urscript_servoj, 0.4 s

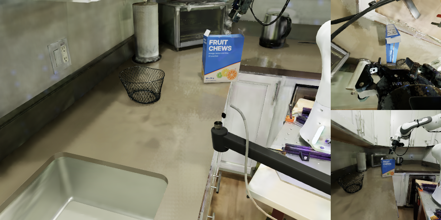R joints 46 -46 -70 -131 -27 125 -44, 471 -218 286, 33 23 -92, -60 80 -1, 87. Camera 5 924 540, 50 -69 -52, -81 -59 0
servoj([0.8116, -0.7996, -1.2214, -2.2838, -0.4673, 2.1748, -0.7683])
rq_move(1)

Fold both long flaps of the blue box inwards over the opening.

servoj([0.8073, -0.8059, -1.2095, -2.2691, -0.4463, 2.1434, -0.7887])
rq_move(0)
